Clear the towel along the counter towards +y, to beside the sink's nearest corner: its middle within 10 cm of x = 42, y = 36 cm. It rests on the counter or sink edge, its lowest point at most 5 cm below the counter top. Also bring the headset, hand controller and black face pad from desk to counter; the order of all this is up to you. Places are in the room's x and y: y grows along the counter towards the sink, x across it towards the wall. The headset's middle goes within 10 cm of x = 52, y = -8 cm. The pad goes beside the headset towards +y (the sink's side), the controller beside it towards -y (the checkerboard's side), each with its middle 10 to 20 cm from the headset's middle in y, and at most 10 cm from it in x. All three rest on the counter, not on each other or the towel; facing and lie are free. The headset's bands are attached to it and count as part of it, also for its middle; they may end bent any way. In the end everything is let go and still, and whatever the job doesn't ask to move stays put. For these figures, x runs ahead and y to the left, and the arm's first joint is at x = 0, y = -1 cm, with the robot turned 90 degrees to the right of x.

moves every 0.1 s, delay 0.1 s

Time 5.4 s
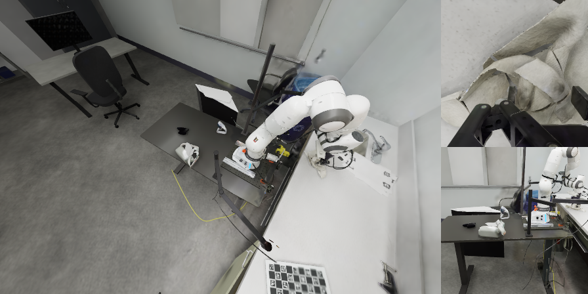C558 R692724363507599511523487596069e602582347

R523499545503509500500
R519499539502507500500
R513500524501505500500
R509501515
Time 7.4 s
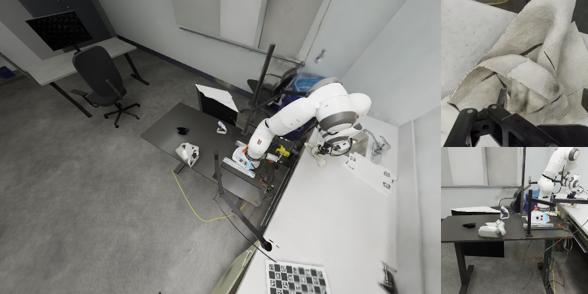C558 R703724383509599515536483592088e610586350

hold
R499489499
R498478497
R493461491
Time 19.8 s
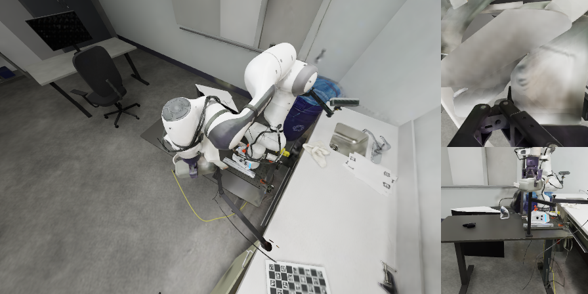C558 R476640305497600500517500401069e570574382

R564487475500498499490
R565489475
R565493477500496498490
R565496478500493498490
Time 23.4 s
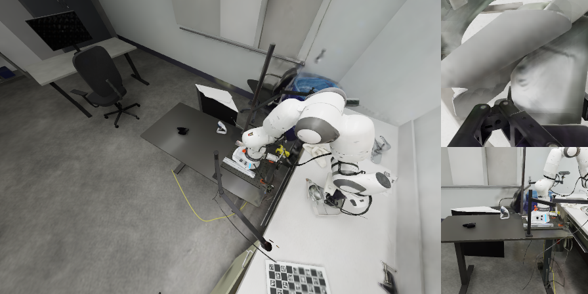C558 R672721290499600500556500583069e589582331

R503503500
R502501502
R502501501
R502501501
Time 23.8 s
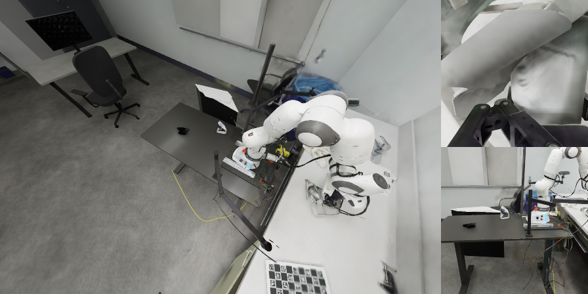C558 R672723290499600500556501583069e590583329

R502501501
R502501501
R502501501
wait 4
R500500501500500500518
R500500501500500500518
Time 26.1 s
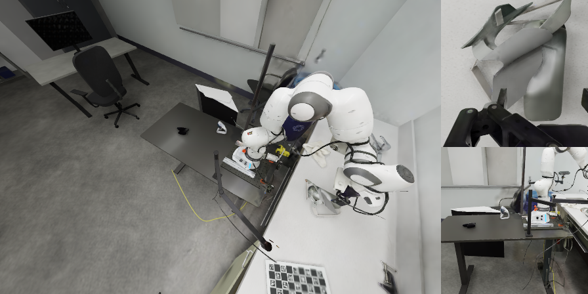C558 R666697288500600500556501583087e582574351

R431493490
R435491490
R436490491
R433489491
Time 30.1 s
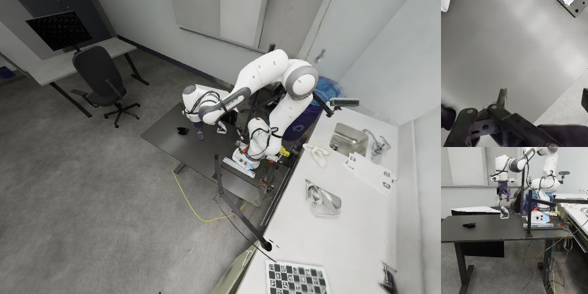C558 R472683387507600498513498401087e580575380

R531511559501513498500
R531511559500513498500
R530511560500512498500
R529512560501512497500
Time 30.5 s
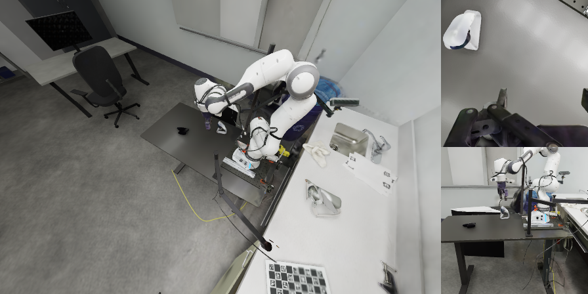C558 R485688411509600497493497400087e585576380

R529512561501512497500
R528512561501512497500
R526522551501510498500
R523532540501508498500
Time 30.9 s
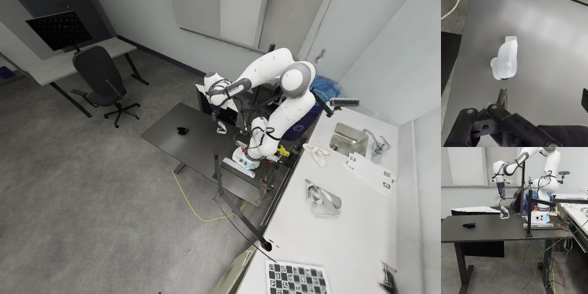C558 R498693436512599496475499403087e581575380

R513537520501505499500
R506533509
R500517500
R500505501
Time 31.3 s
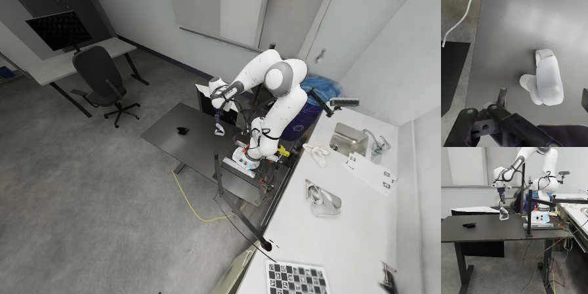C558 R503706443513599496469500405087e570573380

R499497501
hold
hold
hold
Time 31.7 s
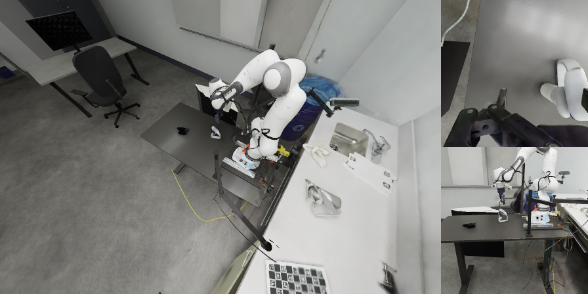C558 R503706443513599496469500405087e569573380

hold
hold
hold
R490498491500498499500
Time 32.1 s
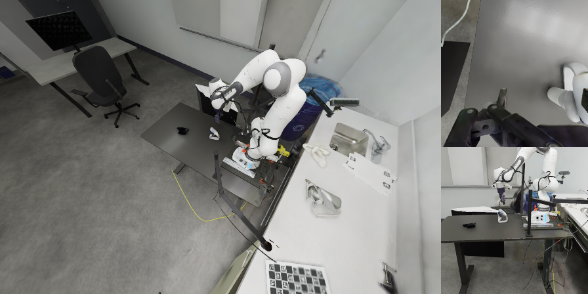C558 R503706443513599496470500405087e568573380

R480497480500497499500
R470495470500496500500
R470495468500495500500
R472498469499495500479
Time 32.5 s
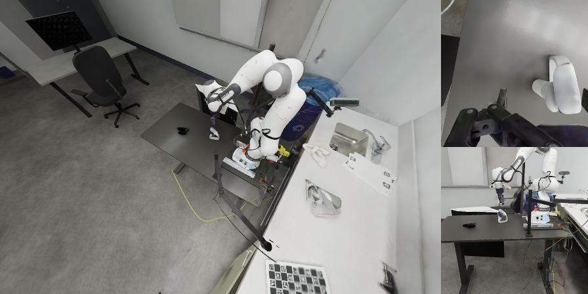C558 R493705433514599497476500403087e566573379

R473502470499496500479
R486518483500498500482
R497531494501500500492
R505537500
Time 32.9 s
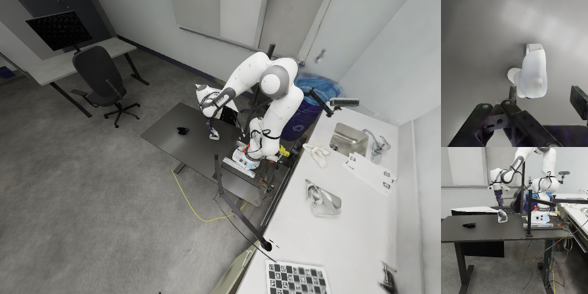C558 R486709425515599497480500402066e560573378

R503533500
R501523499
R501517500
R500507499
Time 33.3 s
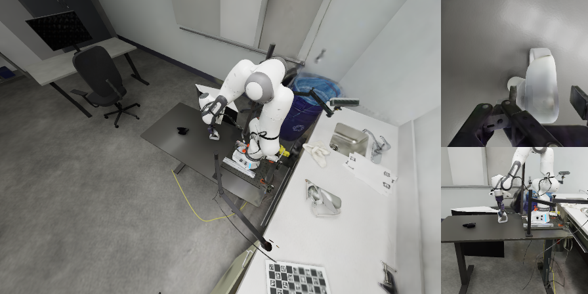C558 R488721425515599498480501402066e547574375

R500502500
hold
hold
R500500500499500501460
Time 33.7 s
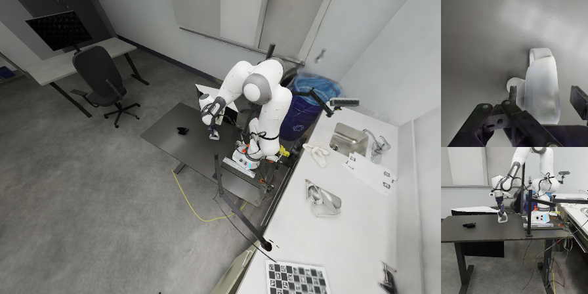C558 R488722425515599498480501402066e546575374

R500500499499500501460
R500500499500500501460
R500501499500500500460
R500501500500500500460
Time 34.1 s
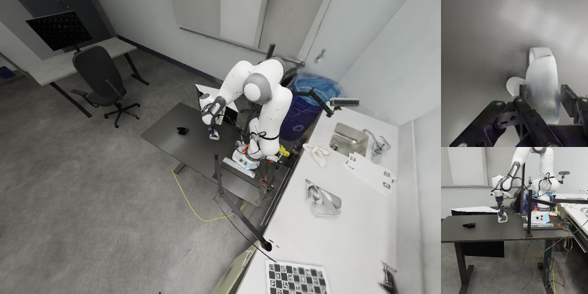C558 R488722425514599497480500402043e546575374

R500500500500500500460
R499490500500500500460
R497479501500500500460
R495457499500499500490
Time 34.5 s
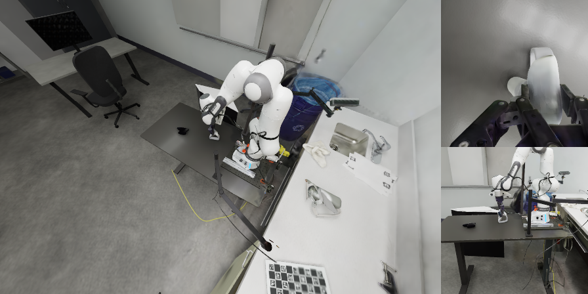C558 R488720425514599497480500402040e549574375

R495443497500498500490
R497441491500496500490
R499448486499494501490
R500474491500496500490
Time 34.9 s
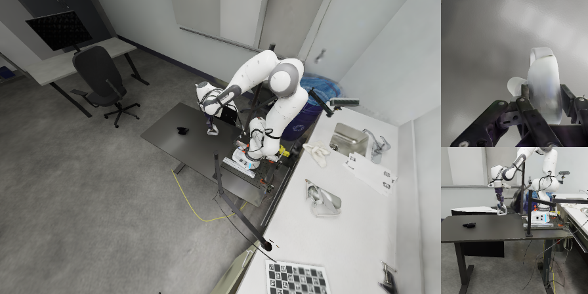C558 R486699422513599497485499401040e570573380

R500492498
R501503503
hold
hold
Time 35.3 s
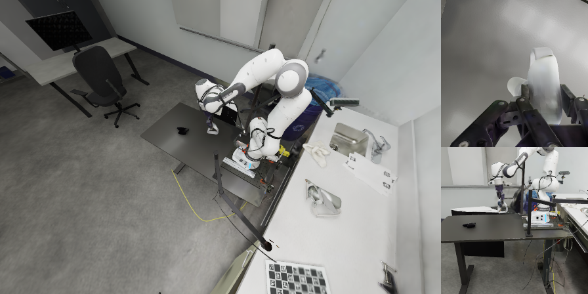C558 R486695421513599498487500401040e576574380

hold
hold
R500483491500497501490
R501467481500493502490
R504449469500488502490
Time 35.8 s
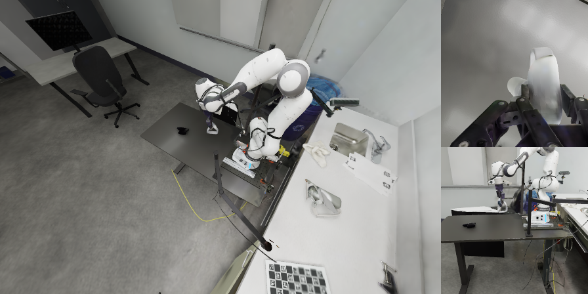C558 R485691418512599498491499400040e579575381

R506445465500486502490
R505443461500485502490
R504442462500485502490
R504442462500484502490
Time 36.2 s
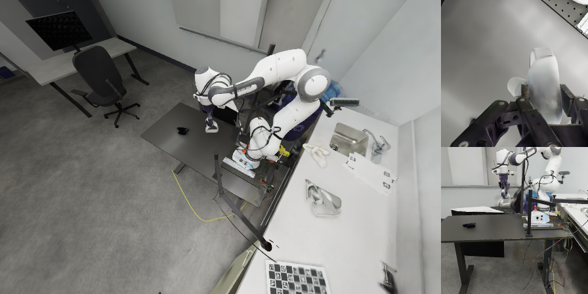C558 R487668404508600500512499401040e598581382

R504442461500484502490
R505444459500484502490
R506445458500483501490
R509450454501481501490
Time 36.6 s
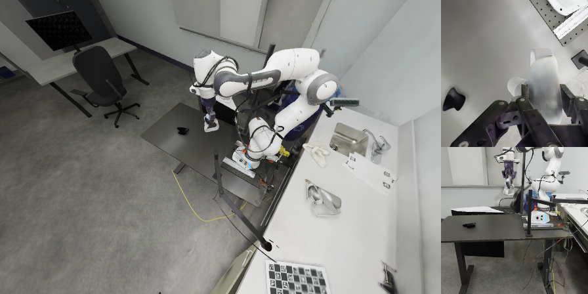C558 R488644387504600501536499407040e605585385

R510453450501480501490
R514459446500478501490
R516463444500476501490
R518470441500474500490
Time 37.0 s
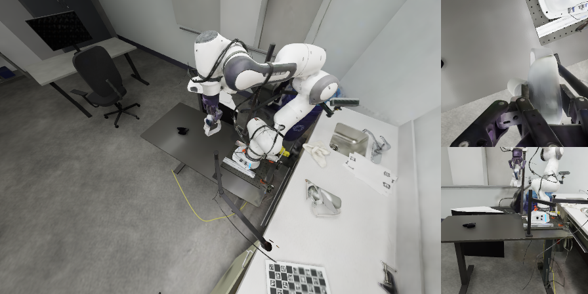C558 R493625366501600502564501423040e604586388

R520475439500474500490
R522483438500474499490
R522488437500473499490
R523494436500472499490
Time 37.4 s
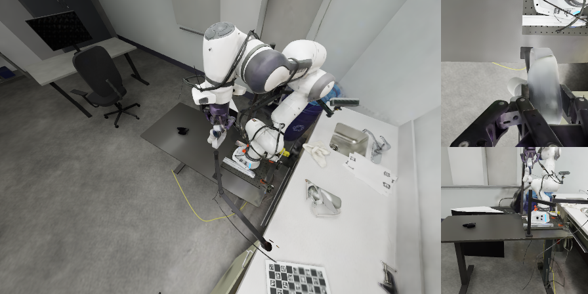C558 R502616340500600502589501455040e600585392

R524496436499472500490
R527499438499472500490
R530501439500472500490
R535506442500472499490
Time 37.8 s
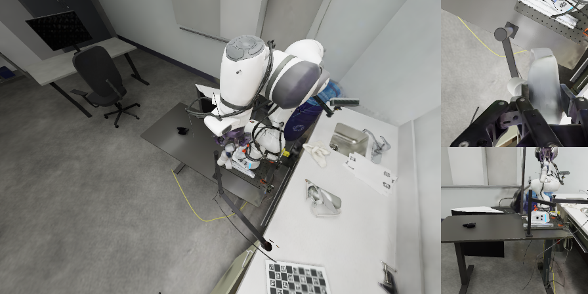C558 R513615313500600501600500496040e592582394

R539508445500472499490
R546513453500472500490
R550515458499473500490
R556521465499474500490
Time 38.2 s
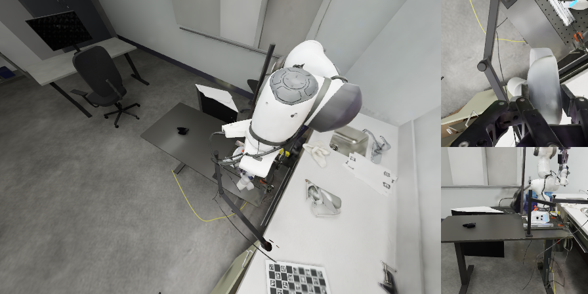C558 R532619292500600501592500538040e586580393

R557523471500476500490
R559526477500477501490
R559527479500478500490
R558530481499479500490
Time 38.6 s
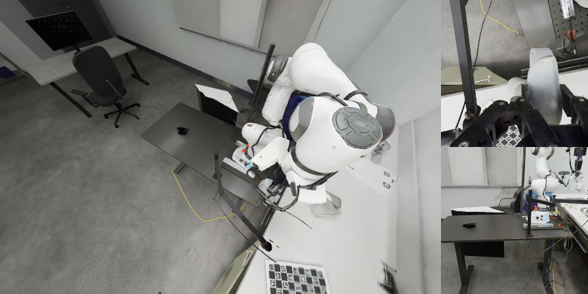C558 R556628280500600500572500569040e582580395

R557532482499479501490
R556536482499478502490
R556539482500478502490
R553541482500479502490
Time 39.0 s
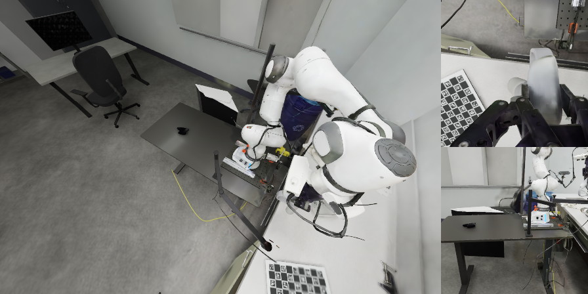C558 R581642274498600499545502589040e579579394

R552542482500479502490
R550545484500479503490
R549547484500480503490
R547549483500480504490
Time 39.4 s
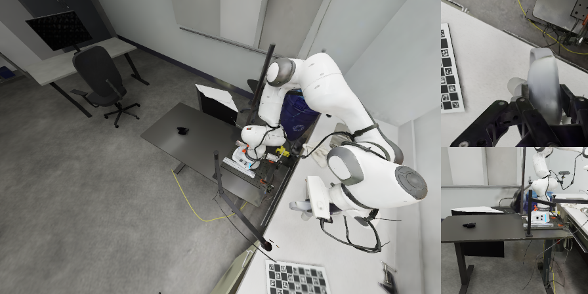C558 R603659267494600499515502599040e577575383

R546548483500479504490
R546548484500480504490
R546547484501480504490
R537542487501485504490
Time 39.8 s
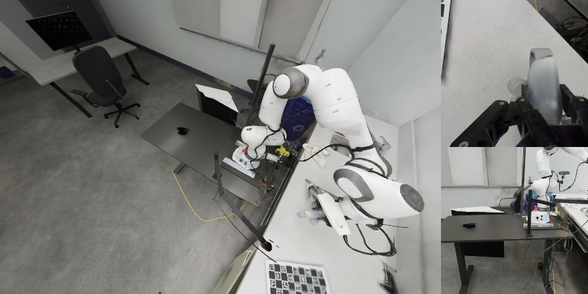C558 R622680262490599497484502599040e577573365

R528537489501489503490
R514531492500494502490
R509530496499497501490
R503530498
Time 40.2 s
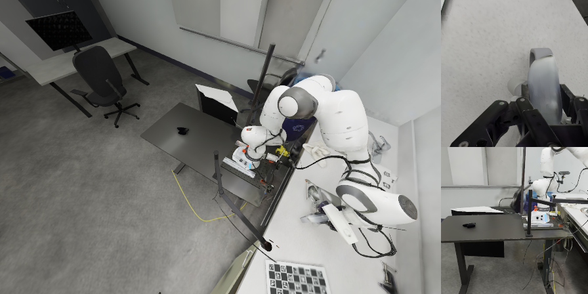C558 R632695258487599496469499595040e578574346

R502530500
R501522500
R501513498
R501504499
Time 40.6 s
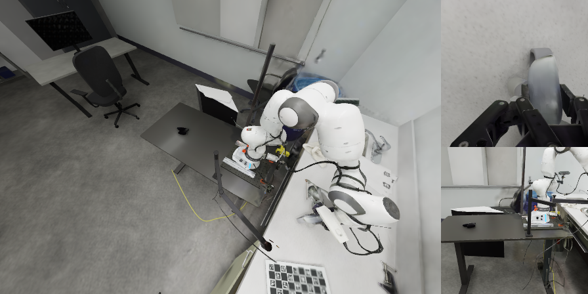C558 R632705258486599496469500595040e577576339

R501502500
hold
hold
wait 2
R501501500500500500527
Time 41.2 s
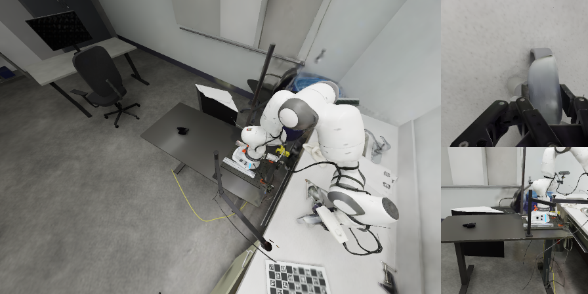C558 R633705258486599495469500595040e577576338

R501500500500500500527
R501500500500500500527
R500500500500500500520
R499500500501500500511
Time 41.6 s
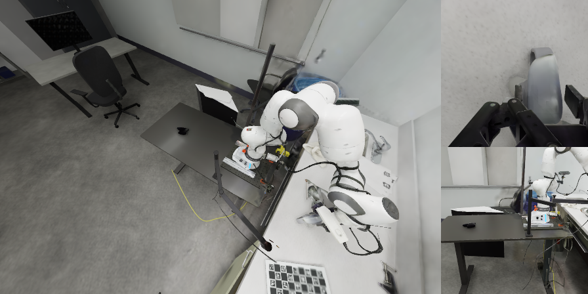C558 R633705258486599495469500595059e577576338

R499500500
R500500501
hold
R502488501
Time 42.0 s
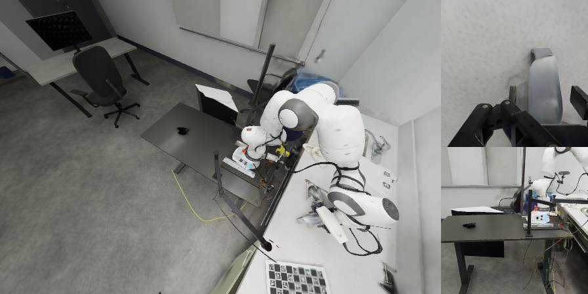C558 R633705258486599496469500595067e577576339

R503477501
R502458503
R500450506500501500500
R479451512500507498521
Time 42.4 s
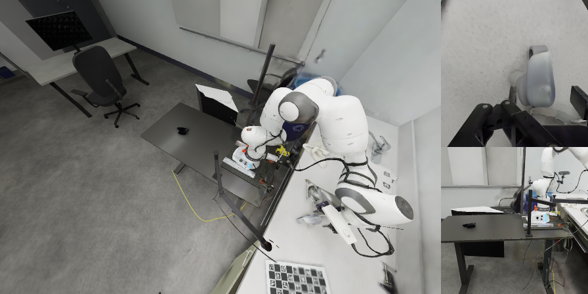C558 R634694258487599496469500595067e578574347

R459458517500511496521
R442467520500514495518
R443469522500515495509
R443471522500515495500
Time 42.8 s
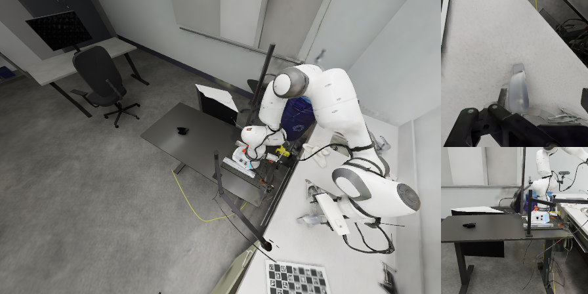C558 R617677265491600497486501599087e577573370

R441471521500515495500
R440472521500515496500
R441472519501516497500
R440473518501517497500
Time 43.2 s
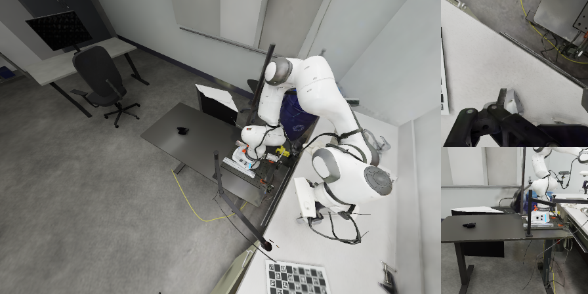C558 R592664273497600499510501599088e576577390

R438474518500518498500
R438475517500518499500
R438476517500518500500
R437476515501519500500
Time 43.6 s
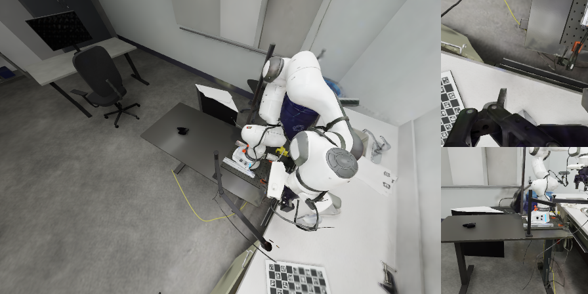C558 R567654280500600499536501593088e578581399

R436477515501519500500
R437479517500520500500
R437482518500520500500
R437487522500521500500
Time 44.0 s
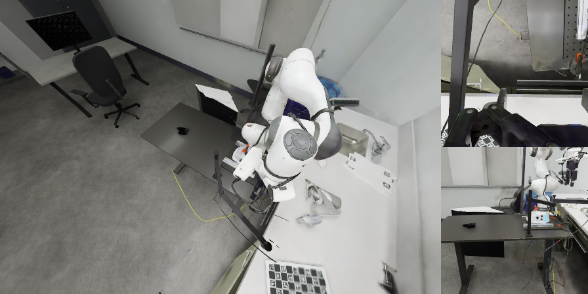C558 R540645286500600500562500579088e582582399

R437490524501521500500
R438495527501521500500
R439498529501521500500
R440504533500521501500
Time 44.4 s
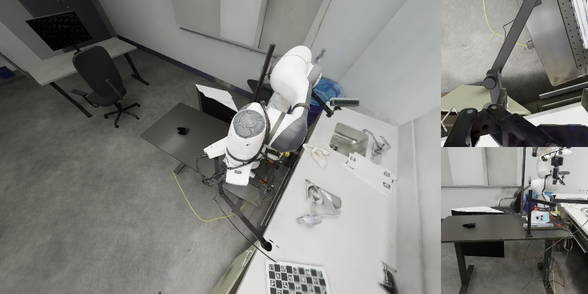C558 R514641297500600500583500555088e583580395

R441507534500521501500
R444513537500521501500
R445515537501520501500
R446517539500520501500
